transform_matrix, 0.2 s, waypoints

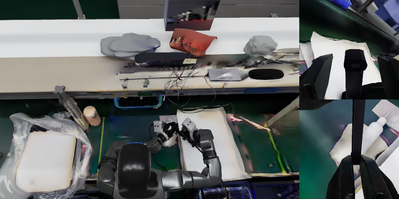R 256 -223 138, 36 61 -70, 73 -65 -19, 7. L 292 -183 178, 74 -65 -19, -36 -62 70, 48. Camera -96 -29 1101, 51 -3 -86, -4 -100 1
right matrix: 0.572 0.735 0.364 0.256 0.444 -0.651 0.615 -0.223 0.689 -0.190 -0.699 0.138; gripper: 0.007
left matrix: 0.566 -0.363 0.740 0.292 0.447 -0.620 -0.645 -0.183 0.693 0.696 -0.188 0.178; gripper: 0.048

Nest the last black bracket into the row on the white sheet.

right matrix: 0.579 0.724 0.374 0.264 0.437 -0.663 0.608 -0.234 0.688 -0.189 -0.701 0.135; gripper: 0.000
left matrix: 0.564 -0.361 0.743 0.291 0.445 -0.625 -0.641 -0.184 0.696 0.692 -0.192 0.178; gripper: 0.050
